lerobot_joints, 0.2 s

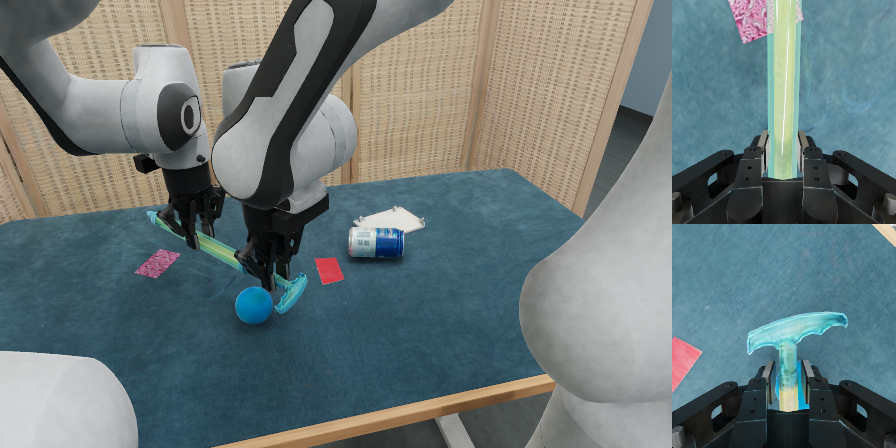R joints 0 6 34 -143 -5 147 135, 382 15 112, -2 0 -100, -63 78 1, 24. L joints -6 15 -6 -128 3 143 -98, 532 134 114, 0 0 -100, 63 -78 0, 24. Camera -147 54 543, 82 -22 -53, -26 -97 0
{"right_j1.pos": 0.0, "right_j2.pos": 5.7, "right_j3.pos": 33.9, "right_j4.pos": -143.3, "right_j5.pos": -5.5, "right_j6.pos": 147.0, "right_j7.pos": 134.7, "right_grip.pos": 28, "left_j1.pos": -5.9, "left_j2.pos": 14.9, "left_j3.pos": -6.4, "left_j4.pos": -128.4, "left_j5.pos": 2.8, "left_j6.pos": 143.2, "left_j7.pos": -98.2, "left_grip.pos": 28}

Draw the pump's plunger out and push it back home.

{"right_j1.pos": 0.4, "right_j2.pos": 5.9, "right_j3.pos": 34.0, "right_j4.pos": -142.7, "right_j5.pos": -6.4, "right_j6.pos": 147.2, "right_j7.pos": 136.5, "right_grip.pos": 50, "left_j1.pos": -5.4, "left_j2.pos": 14.9, "left_j3.pos": -6.9, "left_j4.pos": -128.4, "left_j5.pos": 2.5, "left_j6.pos": 142.9, "left_j7.pos": -97.5, "left_grip.pos": 0}
